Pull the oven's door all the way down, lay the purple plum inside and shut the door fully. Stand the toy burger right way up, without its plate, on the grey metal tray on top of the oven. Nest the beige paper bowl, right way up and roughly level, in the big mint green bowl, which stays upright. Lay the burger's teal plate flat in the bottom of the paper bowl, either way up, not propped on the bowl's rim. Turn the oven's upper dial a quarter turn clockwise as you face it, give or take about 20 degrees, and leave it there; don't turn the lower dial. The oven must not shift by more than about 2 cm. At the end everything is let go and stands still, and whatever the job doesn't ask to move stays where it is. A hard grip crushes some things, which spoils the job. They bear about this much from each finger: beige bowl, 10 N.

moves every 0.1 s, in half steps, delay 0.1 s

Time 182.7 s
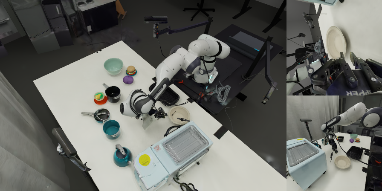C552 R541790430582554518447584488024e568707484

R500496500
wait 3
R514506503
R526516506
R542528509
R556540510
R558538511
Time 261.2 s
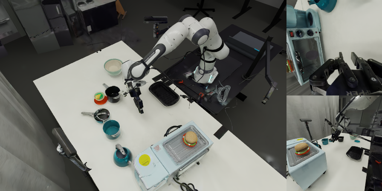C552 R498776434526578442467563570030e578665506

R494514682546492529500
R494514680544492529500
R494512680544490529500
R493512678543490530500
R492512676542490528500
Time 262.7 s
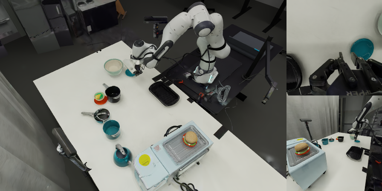C552 R485789534488598516438480576030e587655513

R491506542507486506500
R495500519503490503500
R496496506502492504500
R496496500499492503500
R496496500499492503500
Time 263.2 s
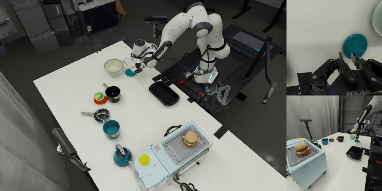C552 R485790540487597518436477573030e585656514

R497496499499494503500
R498496501
hold
hold
hold
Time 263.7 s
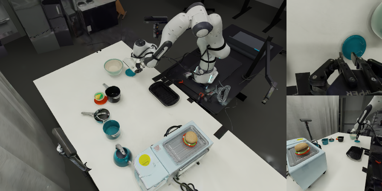C552 R484790540485597519434476571030e585656514

R501498497
R503496497
R503496497
R498512501
R495528504
R491548510
R486566512
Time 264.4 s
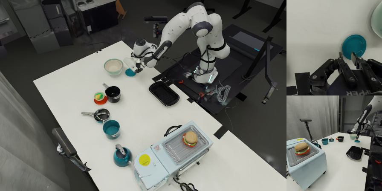C552 R484791541485597517435477572030e584657514

R484570513
R480566510
R480550504
R478536500
R480528498
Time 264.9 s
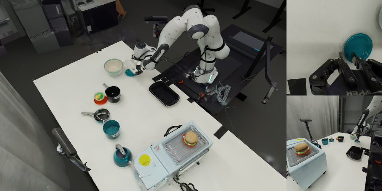C552 R484799543485597517435477572030e580660514

R481524497
R483524496
R485526495
R485524495
R486522497
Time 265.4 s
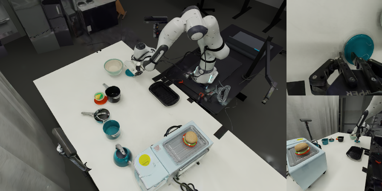C552 R484801543485597517435477572030e578661514

R484520498
R484518498
R484516498
R486516497
R488516496
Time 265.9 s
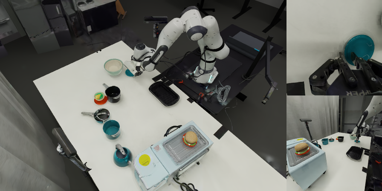C552 R483801543485597517435477572030e578662513

R491512499
R496508500
R500500500
R500500500
hold
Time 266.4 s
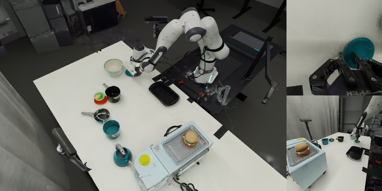C552 R482802542484597518434476572030e576663513

hold
R504500500
R504500500
R504500500500500500470
R504500500500500500470
R504500500500500500472
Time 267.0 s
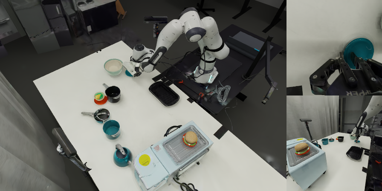C552 R481803543484597518434476572018e576663513

R504498500500500500482
R504498500500500500483
R504498500500500500483
R504498500
R504498500
R504498500
R504498500
R506480500
R508462499
R508428499
R510398498
R507376495
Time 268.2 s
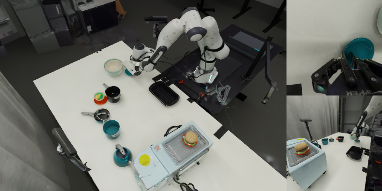C552 R481797543483597519434475571017e579661514

R504366494
R487366495497504497490
R469370498497504497490
R432386502
R402402508
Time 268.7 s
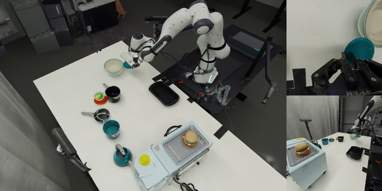C552 R477775543483597516434477572017e586654517

R371434512
R348462515505502496490
R352506513505500496490
R363542508507498495490
R391560503507498495490
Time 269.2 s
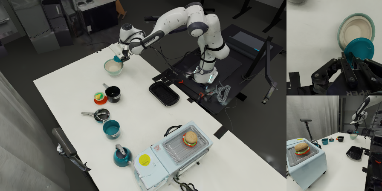C552 R456766546483597516436477573017e579660517

R414562501504498494490
R440542496
R459520495
R474504494
R481496490
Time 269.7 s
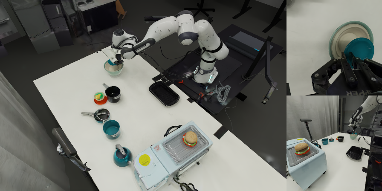C552 R447774547484597518435476572017e568671516

R487496490
R490500491
R492504497
R496506500
R498506501
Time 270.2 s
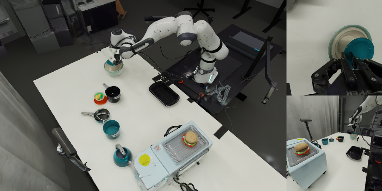C552 R445773545485597517434477572017e567672516

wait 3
R502496499
R502496499
hold
hold
R504498500
R504498500
R498510501
R494522502
R494540502
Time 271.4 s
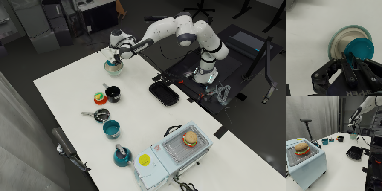C552 R445774545485597517434478572017e566673516

R493556503
R491560504
R486556503
R483546505502498506490
R483538505502498506490
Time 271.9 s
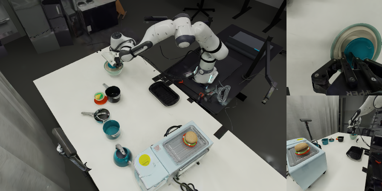C552 R446782545488598516434480573017e565676516

R483526505502498506490
R484516504502498506490
R484510502502498506490
R484508502502498506490
R484508502502498506514
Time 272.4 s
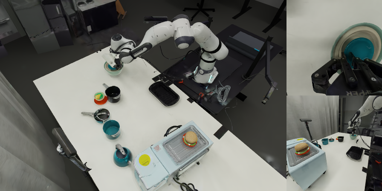C552 R446784545488598517434479573017e564677515

R484508502502498506508
R486508503502498506508
R490506502
R494490502
R495472504
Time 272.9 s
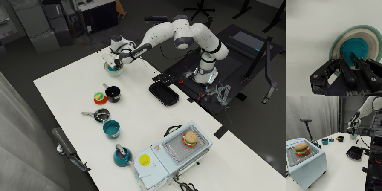C552 R444785546485597518434477572025e563678515

R499446503
R503426501
R513398501498502496540
R522374500500502494540
R527368502501502493540
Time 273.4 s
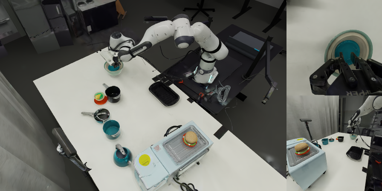C552 R440775546481597516435475572036e565675516

R530372501503500492540
R533398502503500492540
R533424502503502492534
R532454504505502491525
R531474507505502491516
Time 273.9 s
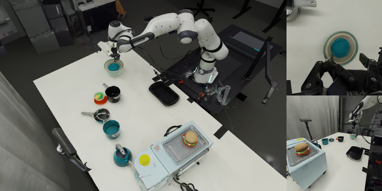C552 R440757545481597515435476572081e569670518

R529486508505502491506
R529490508505502491500
R529490508505502491500
R529488508505502491500
R524488505504502494500
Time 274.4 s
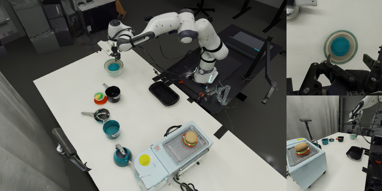C552 R442757546483597516434477571088e569669518

R518488501
R513494499
R508500499
R506504500
R504504500
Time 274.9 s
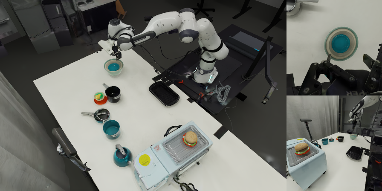C552 R444755546485597517434477571088e570668518

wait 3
R496500500
R496500500
R496500500
R496500500
R496500500
R496500500
R496500500
R496500500
hold
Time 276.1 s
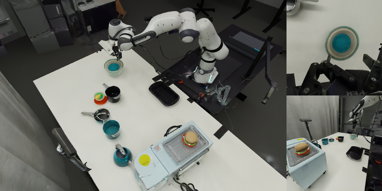C552 R444755546485597517434477572088e571668518

hold
hold
hold
hold
hold
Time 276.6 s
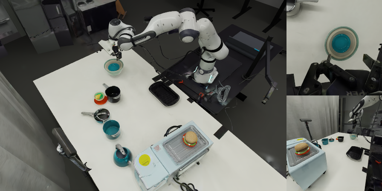C552 R444755546485597517434477572088e571668518

hold
hold
hold
hold
hold
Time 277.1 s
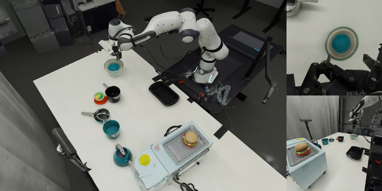C552 R444755546485597517434477572088e571668518

done
